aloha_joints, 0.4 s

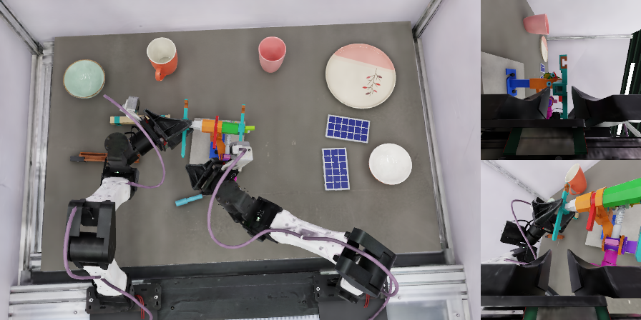R joints 58 94 59 16 27 55, 307 86 198, 82 48 -30, 15 -70 -70, 33. L joints -6 107 48 58 47 -87, 422 110 181, 60 -80 -4, 1 -4 100, 47. Camera -14 -11 1441, 26 -1 -97, -5 -100 0
[-0.110, 1.866, 0.831, 1.004, 0.818, -1.523, 0.54, 1.011, 1.636, 1.036, 0.273, 0.466, 0.956, 0.38]

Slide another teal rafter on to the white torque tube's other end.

[-0.083, 1.872, 0.831, 1.018, 0.837, -1.522, 0.54, 1.011, 1.636, 1.036, 0.273, 0.466, 0.956, 0.38]
